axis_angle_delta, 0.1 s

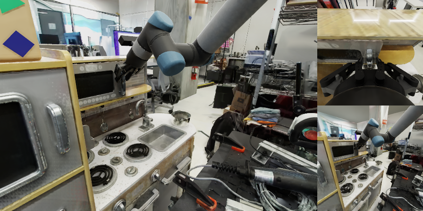R 758 -8 341, 71 3 -71, 4 -100 0, 43. Camera 198 403 473, 61 -71 -35, -75 -66 3

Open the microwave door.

position: 0.0 0.0 0.0; rotation: -0.26 0.96 -0.04 0.1; gripper: 3.9
